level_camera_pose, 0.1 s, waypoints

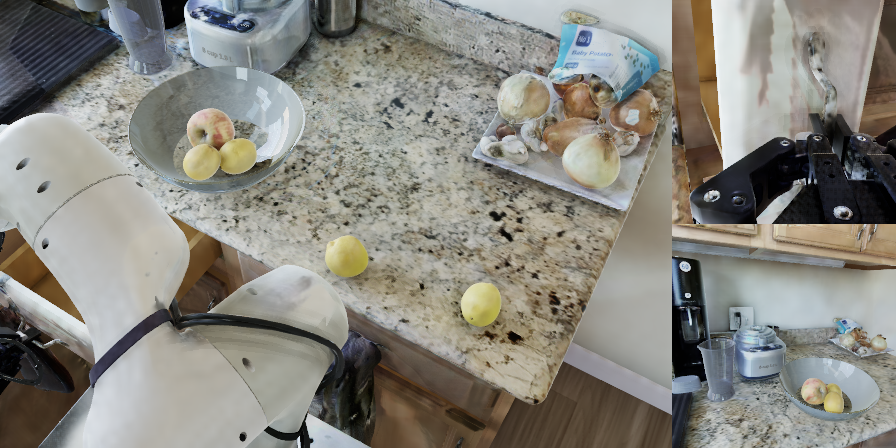R -509 971 526, 45 42 79, -20 91 -37, 12. Camera 846, 0 78 62, 100 0 0
R373743382545542579480591463012

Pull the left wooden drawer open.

R373742382544542579479591463052
